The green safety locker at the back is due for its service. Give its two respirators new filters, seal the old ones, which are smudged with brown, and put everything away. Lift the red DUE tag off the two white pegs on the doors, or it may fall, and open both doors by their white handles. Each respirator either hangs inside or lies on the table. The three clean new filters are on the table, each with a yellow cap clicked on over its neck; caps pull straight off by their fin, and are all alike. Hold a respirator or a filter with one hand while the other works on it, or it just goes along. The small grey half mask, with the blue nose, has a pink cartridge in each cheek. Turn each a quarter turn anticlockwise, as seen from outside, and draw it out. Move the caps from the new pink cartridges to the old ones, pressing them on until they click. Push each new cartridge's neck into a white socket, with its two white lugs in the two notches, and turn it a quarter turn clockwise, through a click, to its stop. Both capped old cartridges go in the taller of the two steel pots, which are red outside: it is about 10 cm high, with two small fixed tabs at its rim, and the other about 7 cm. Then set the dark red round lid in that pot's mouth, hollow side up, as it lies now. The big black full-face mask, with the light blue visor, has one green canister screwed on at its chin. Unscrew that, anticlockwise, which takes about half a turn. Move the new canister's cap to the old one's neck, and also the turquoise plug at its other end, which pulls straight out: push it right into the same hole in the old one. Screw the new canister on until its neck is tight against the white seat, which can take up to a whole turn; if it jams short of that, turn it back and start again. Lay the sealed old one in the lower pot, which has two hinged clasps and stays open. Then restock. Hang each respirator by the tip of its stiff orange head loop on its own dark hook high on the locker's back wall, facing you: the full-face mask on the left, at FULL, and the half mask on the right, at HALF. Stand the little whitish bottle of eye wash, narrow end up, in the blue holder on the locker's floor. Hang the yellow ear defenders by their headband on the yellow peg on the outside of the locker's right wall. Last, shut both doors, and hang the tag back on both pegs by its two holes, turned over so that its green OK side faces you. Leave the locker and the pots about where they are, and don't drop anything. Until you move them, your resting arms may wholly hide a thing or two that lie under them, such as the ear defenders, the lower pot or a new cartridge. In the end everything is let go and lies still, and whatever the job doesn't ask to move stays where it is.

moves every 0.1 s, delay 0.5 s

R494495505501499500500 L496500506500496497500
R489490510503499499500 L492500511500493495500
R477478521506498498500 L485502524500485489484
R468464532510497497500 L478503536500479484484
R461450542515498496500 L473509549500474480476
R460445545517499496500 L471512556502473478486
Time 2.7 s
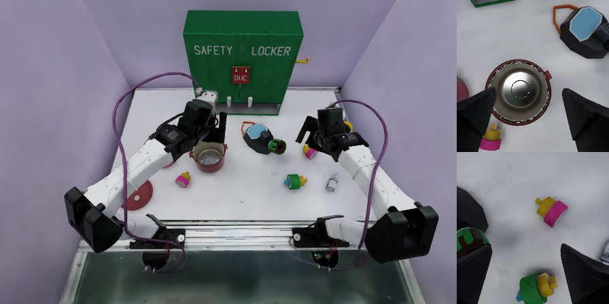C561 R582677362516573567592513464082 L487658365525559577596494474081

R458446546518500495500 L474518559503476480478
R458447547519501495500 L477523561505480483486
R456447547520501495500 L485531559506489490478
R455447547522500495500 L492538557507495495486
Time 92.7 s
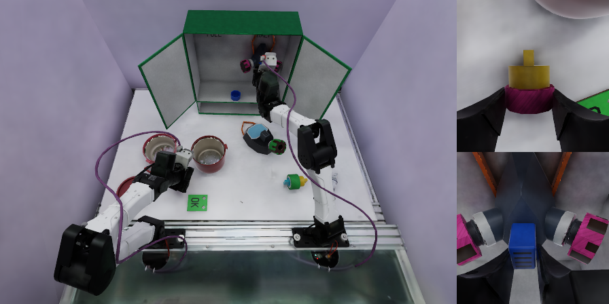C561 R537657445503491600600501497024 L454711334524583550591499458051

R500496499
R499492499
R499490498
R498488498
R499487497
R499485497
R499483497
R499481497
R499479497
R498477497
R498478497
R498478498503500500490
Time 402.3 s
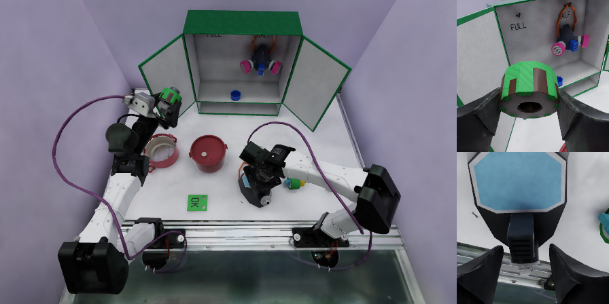C561 R533695320493598520594499534055 L458624369549476584587516453062

R524482512505541501506 L520556456481517537490
R523483513505542501509 L517556458481515537490
R524486513505542501506 L514555460481514538490
R525488512505543500509 L512554463482513538490
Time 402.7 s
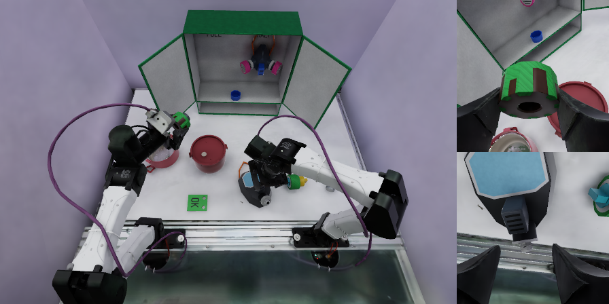C561 R536688319496598520599500515064 L465641358564510576571531437062

R525490512505543500506 L510552465483513538490
R525492511505542500505 L510549467484512537490
R526495510504542499500 L510546470485512537490
R527499509504542499500 L511543472486512536490
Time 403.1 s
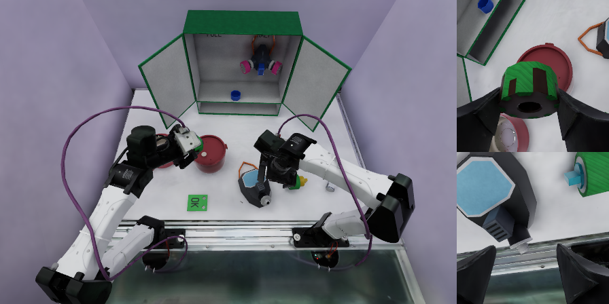C561 R542686322503598521598501482072 L475655346569539560548537421062

R529502507503542498500 L512541474486512536490
R530505506502542498500 L511538476487511534490
R530506506502542498500 L511534477487511532490
R528509505502540498500 L509530479488509529490
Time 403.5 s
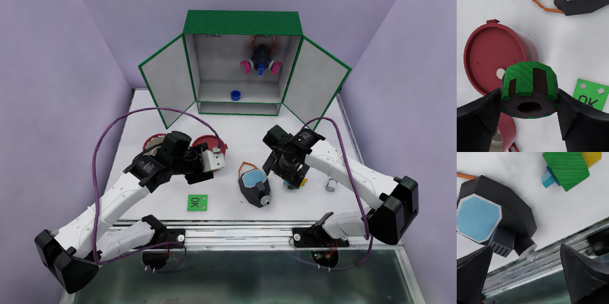C561 R549685326511598519580503440081 L484674332557574535516532407062

R527512504501538497500 L507525481489508526490
R523516503500530496500 L504522484491506522490
R520518504499523496500 L500520486492505519490
R514518503498514496500 L496520489494503515490
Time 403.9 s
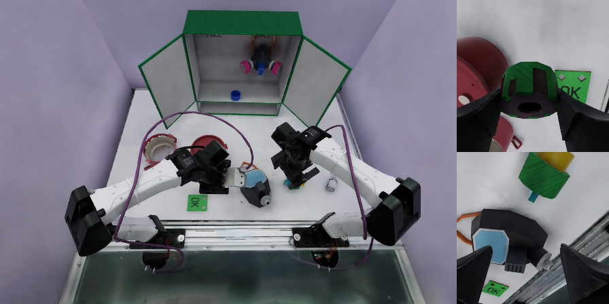C561 R555686329517597514550504413081 L491689324532593515490519402062

R510516503498508496500 L494520491495501512490
R507510503499504497500 L493519494497500509490
R505504502 L493518496498499506490
R506501501 L493516496498499505490
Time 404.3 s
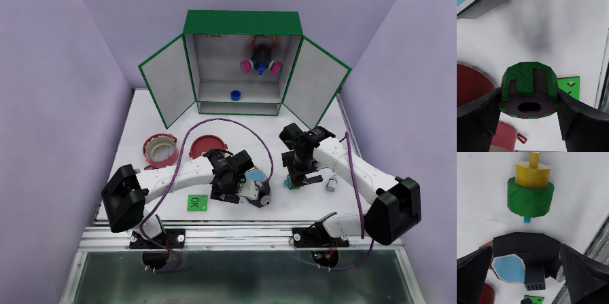C561 R562691330522597507517503402081 L496700319511599504477506403062

R505500499 L491515495498499505490
R506500499 L492512495498499505490
R506500499 L491510495498499505490
R506500498 L491507495498499505490
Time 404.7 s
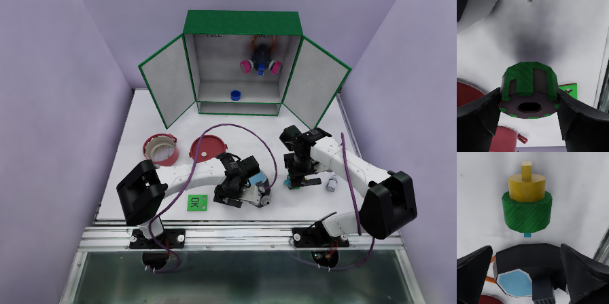C561 R564696331524597502508500400081 L497706317504600500474501403062

R505500498 L490506495498499506490
R504500498 L490505495497499506490
R503500498 L489504494497499506490
R502500498 L489504494497499506490
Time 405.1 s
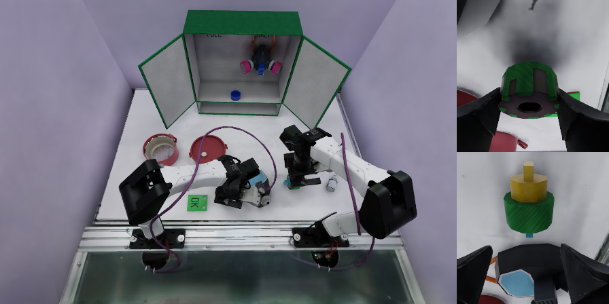C561 R564696332524597503508501400081 L497709318504600501474502403062

R501500498 L489504494497499506490
R501500498 L489504494497499506490
L490504494497500506490
L491504495498500505490
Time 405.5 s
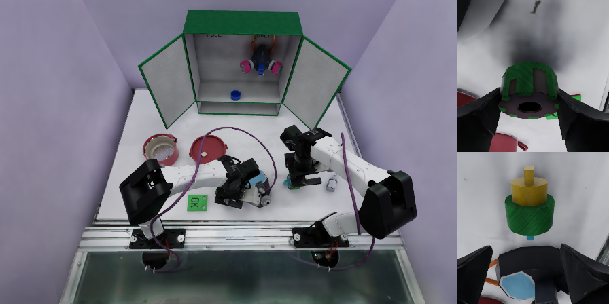C561 R565696332525597503507501400081 L498710318505600501475502403062

L491504495498500505490
L491504495498500505490
R500504499 L491504495498500505490
R501508499 L491504495498500505490
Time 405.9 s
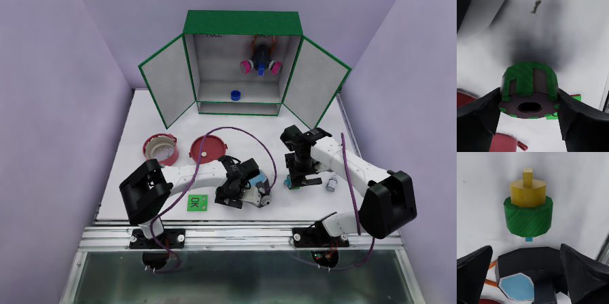C561 R565696332526597502507501400081 L498710318505600501475502403062

R503517499 L491504495497500505490
R503522502502500500500 L491504495497500505490
R501518506504500501500 L491504495497500505490
R499516509505499501500 L491504495497500505490
R499514511505499502500 L491504495497500504490
R500515510504499502500 L491503495497500504490
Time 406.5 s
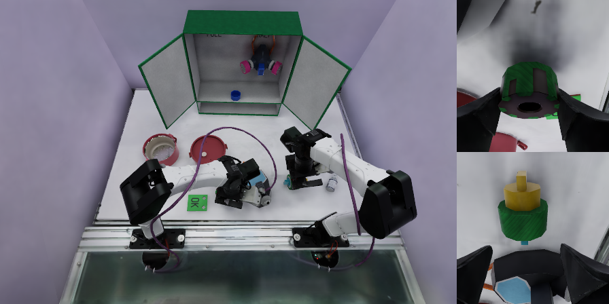C561 R566698330527596500507498400081 L498710318504600502475503403062

R500513510503499502500 L491504495498500504490
R498511509503498501500 L491504495498500504490
R497510509503497501500 L491504495497500504490
R498510508503497501500 L491504495497500504490
